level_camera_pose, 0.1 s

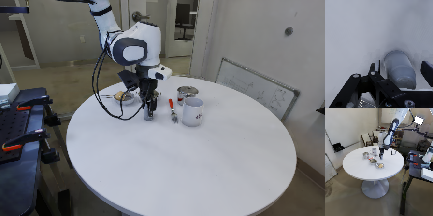R -44 423 645, -1 100 0, -41 0 91, 66. Camera 455, 2 53 85, 100 -4 0
R489606411499600500459500591066

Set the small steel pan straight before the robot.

R489592411499600500460500592066
